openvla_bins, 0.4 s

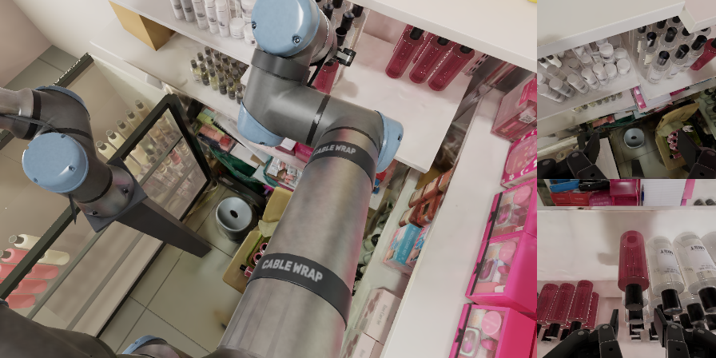R 125 -274 597, 35 -29 89, -86 -47 19, 44. L -211 -374 515, 35 5 94, 65 70 -28, 88. Camera 645, 0 -37 -93

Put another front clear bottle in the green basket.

128 128 128 128 128 128 127 128 128 128 128 128 128 255
